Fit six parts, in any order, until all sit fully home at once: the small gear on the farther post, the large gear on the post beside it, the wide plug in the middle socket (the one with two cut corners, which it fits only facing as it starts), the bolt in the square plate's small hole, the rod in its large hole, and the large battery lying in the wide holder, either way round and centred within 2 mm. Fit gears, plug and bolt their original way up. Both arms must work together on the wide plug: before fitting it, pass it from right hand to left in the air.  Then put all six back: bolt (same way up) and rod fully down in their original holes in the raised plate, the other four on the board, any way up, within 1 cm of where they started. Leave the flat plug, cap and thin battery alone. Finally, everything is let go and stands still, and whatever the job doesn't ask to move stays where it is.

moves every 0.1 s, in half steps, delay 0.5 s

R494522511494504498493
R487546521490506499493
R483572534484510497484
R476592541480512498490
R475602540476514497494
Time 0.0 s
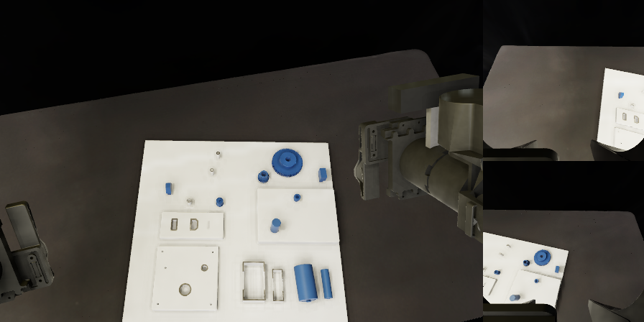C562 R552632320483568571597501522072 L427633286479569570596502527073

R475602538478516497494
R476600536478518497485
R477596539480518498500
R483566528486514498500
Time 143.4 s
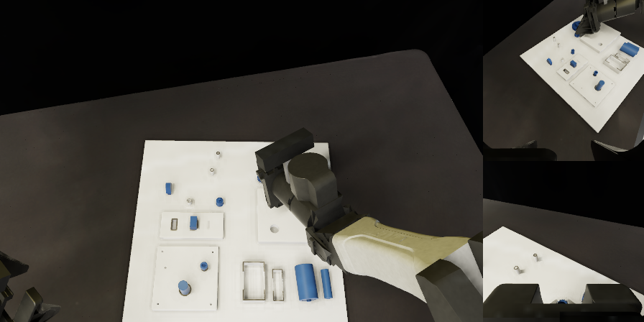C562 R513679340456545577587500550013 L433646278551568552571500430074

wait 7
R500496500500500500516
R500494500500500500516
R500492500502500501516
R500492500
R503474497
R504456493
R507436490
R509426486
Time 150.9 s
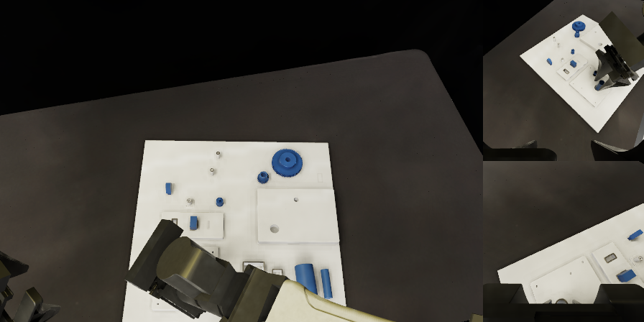C562 R477677286441574531546500589029 L433646278551568552571500430074

hold
R500500500498500499472
R500500500498500499472
R500500500498500499486
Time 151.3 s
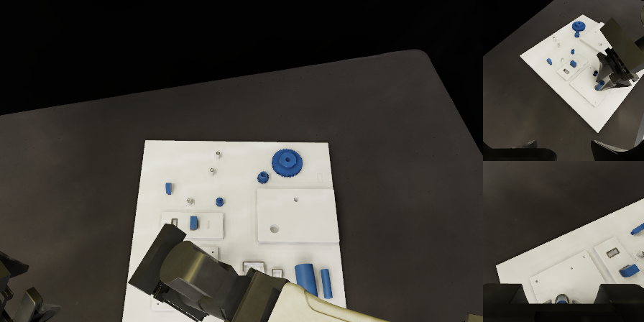C562 R477678285441574531546500589029 L433646278551568552571500430074

R502500501498500499488
R502500501498500499488
R502500501498500499488
R501494503
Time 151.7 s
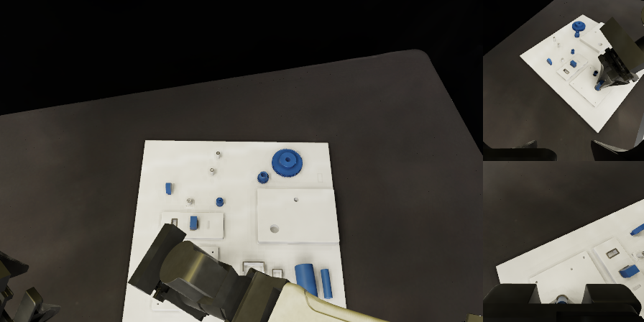C562 R477678285440574531546500589013 L433646278551568552571500430074

R499488502
R499478502
R497468503
R496454505
R496444505
R500424506
R504404508
R531410522500510500490
R556426535498516499490
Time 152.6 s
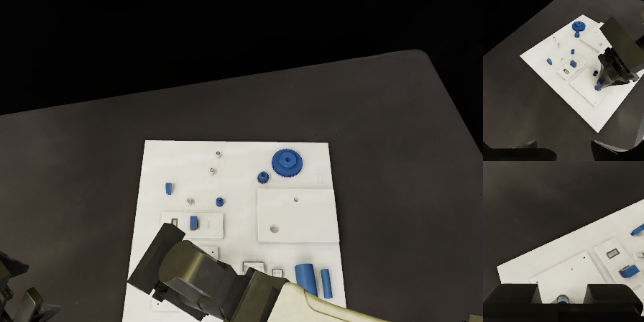C562 R477677285441575530546500589013 L433646278551568552571500430074

R576450543497522495490
R589472545494526492490
R588480541492524491490
R590486539492524491490
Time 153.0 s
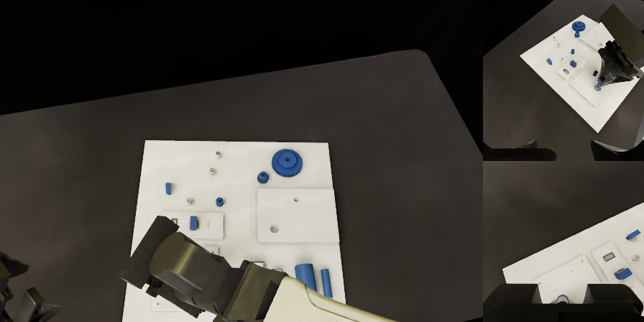C562 R476669286442575530546500589013 L433646278551568552571500430074

R570488524494518494490
R571490521494518494490
R577492522494520494490
R590494529492522491490
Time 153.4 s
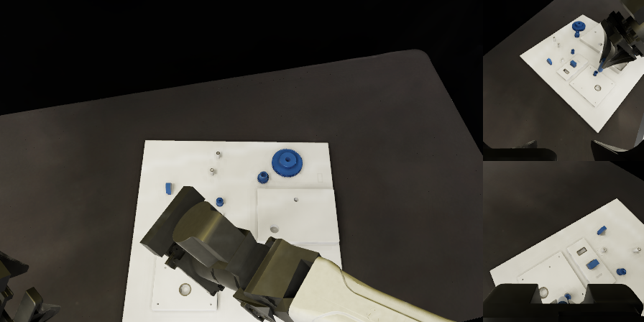C562 R487665295447577536557501582013 L433646278551568552571500430074

R573492521494518494490
R571494521494518494490
R570494518494516494490
R573492521494518494490
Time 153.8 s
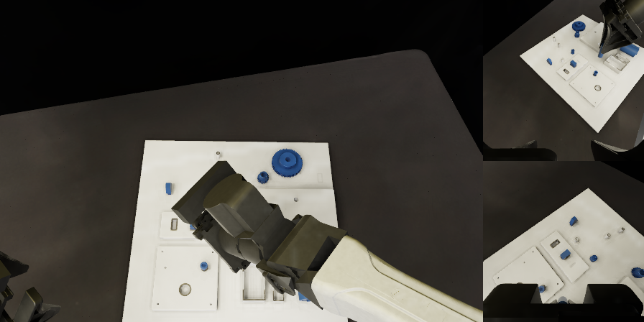C562 R498664302455580540567501574013 L433646278551568552571500430074

R567492519494516494490
R551500512495510494490
R534506507497506497490
R526512504
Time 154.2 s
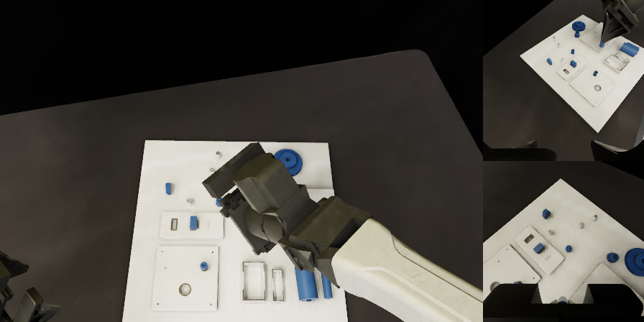C562 R508665308462582543575501566013 L433646278551568552571500430074

R522516503499502497490
R520518504
R511510506
R506512508
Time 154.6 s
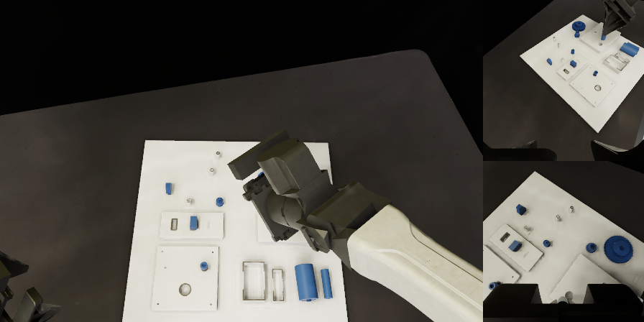C562 R514666312467583544580501560013 L433646278551568552571500430074

R501514509
R501518509
R501520509
R501514509
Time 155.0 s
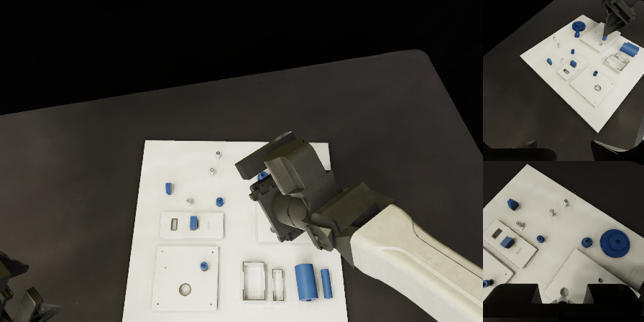C562 R517668311469585543581501558013 L433646278551568552571500430074

R501508509
R501502509
R501502509
R503502505
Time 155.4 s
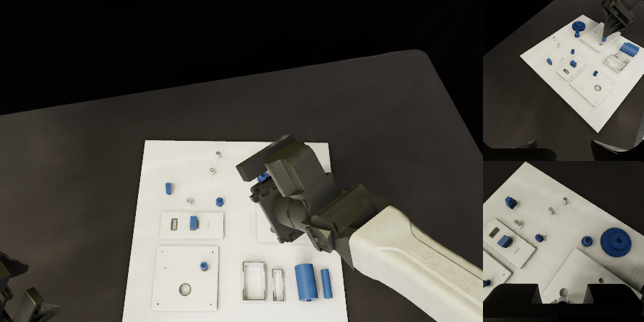C562 R517671311469585543581501558013 L433646278551568552571500430074

hold
hold
hold
hold
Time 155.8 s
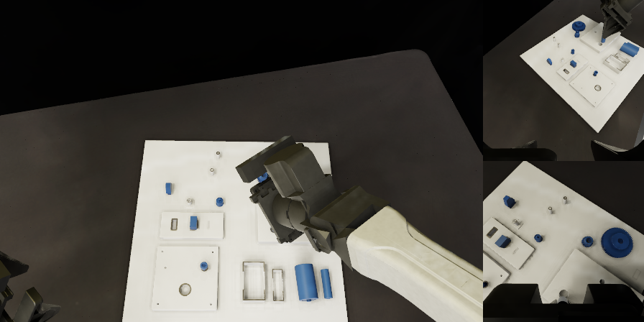C562 R517671312468584544581500558013 L433646278551568552571500430074

R497506497497504501490
R497512497495506503490
R497512497495506503490
R497512497497506503490
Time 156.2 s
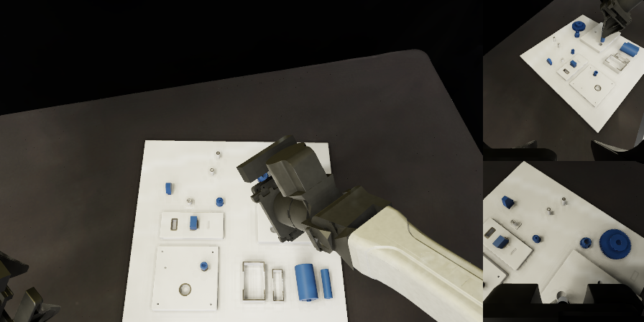C562 R518671313468584544581499559013 L433646278551568552571500430074

R498510499497506503490
R498508499499506504490
R497506501
R496504499
R496502501
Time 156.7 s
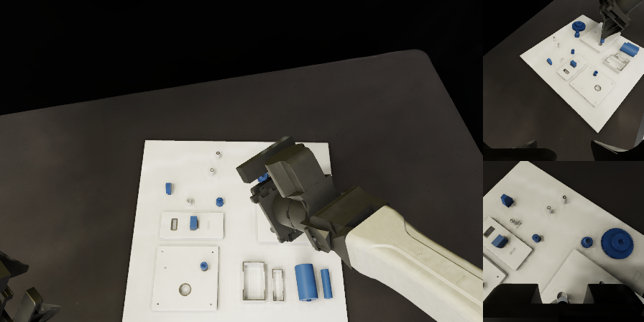C562 R518673312469584543581500559013 L433646278551568552571499430074

R496502501
hold
hold
hold
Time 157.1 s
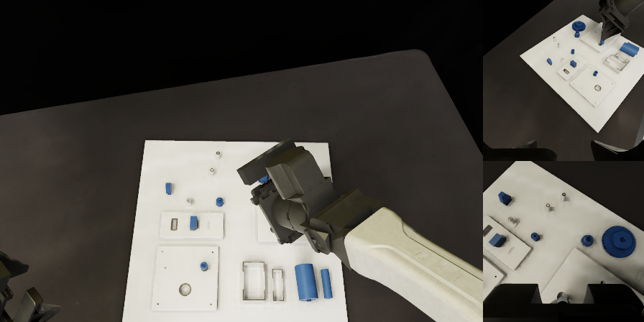C562 R518674312468584544581500558013 L433646278551568552571499430074

hold
hold
R501504498
R500504500
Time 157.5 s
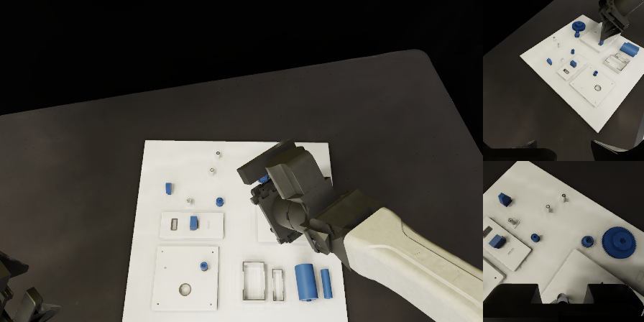C562 R517674313468584544582501557013 L433646278551568552571499430074

R500504500
hold
R500502500
R500504500
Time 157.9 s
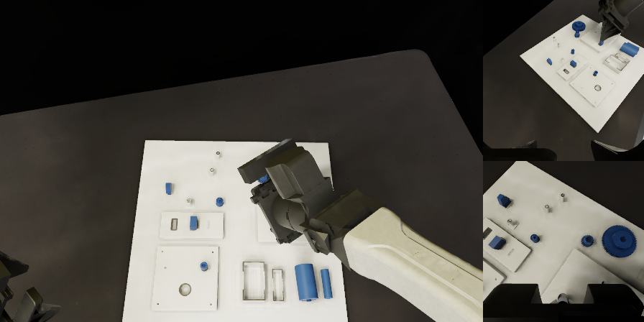C562 R517675312468584544583502556013 L433646278551568552571499430074

R500504500
R497504501
R497504501
R497506503
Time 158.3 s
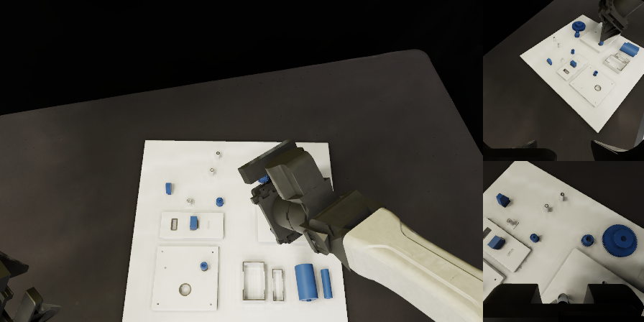C562 R517675313468584544583502556013 L433646278551568552571499430074

R499506504502498501490
R500504500507498504490
R501502498512498508490
R501496496516498509490
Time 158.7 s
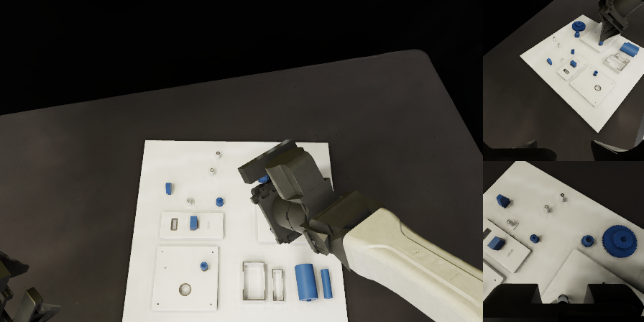C562 R517675313468584544583502556013 L433646278551568552571499430074

R501496496517498512490
R501494496515498511490
R501492496516498509490
R501492498511498506490
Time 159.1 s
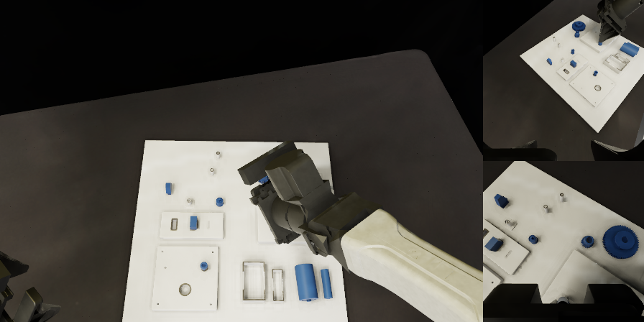C562 R517676313467582546583502556013 L433646278551568552571499430074

R501496498507498504490
R501496498
R501496498
R501494498
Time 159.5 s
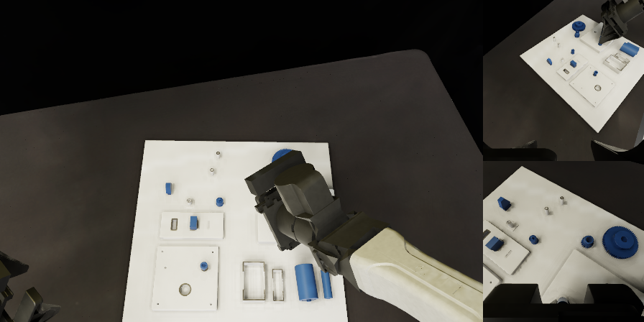C562 R517678313463577552583502556013 L433646278551568552571499430074

R501496498
R501496498
R501494498
R501494498
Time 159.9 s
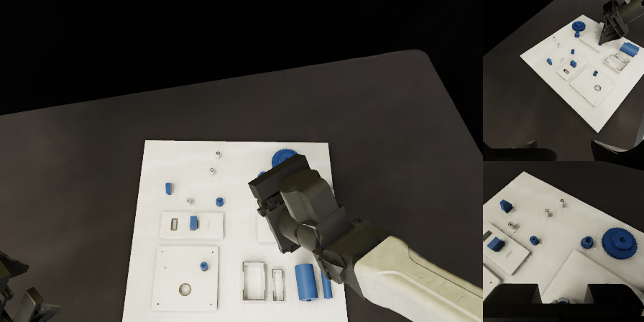C562 R517678313461575554583502556013 L433646278551568552571499430074

R501496498
R501496498
R501494498502498501519
R501492498502498501519
R501492498502498501517
R498486499
R501464496
R506446489
R512424483
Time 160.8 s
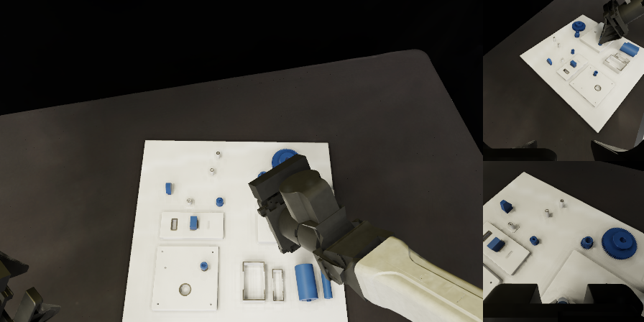C562 R518679312461575554583502556033 L433646278551568552571499430074

R517410474
R491416463497490495500
R464426455496482492500
R463448459494482492500
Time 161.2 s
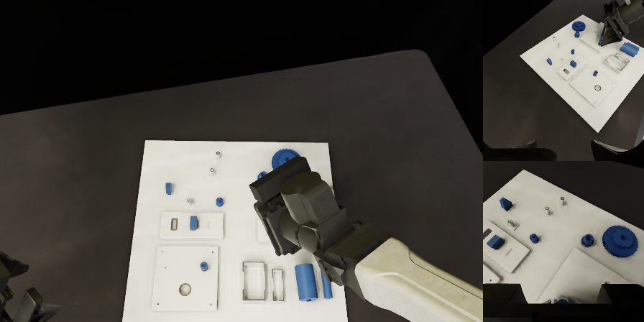C562 R518677312461574554583502556030 L433646278551568552571499430074

R454470454493480489500
R451484455494478487500
R436486457494476487500
R427492458494474487500
